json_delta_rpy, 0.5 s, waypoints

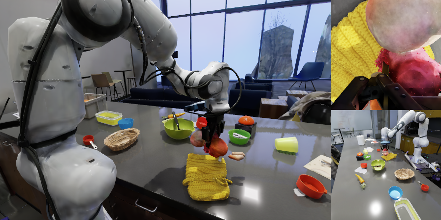R 532 -64 121, -3 2 -100, 100 -6 -3, 56. Camera -37 -377 504, 65 69 -33, 71 -70 -6

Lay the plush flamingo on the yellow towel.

{"arm": {"position": {"x": -67.6, "y": -22.5, "z": -14.3}, "rotation": {"roll": -1.1, "pitch": -2.0, "yaw": -16.9}, "grip": 0.19}}
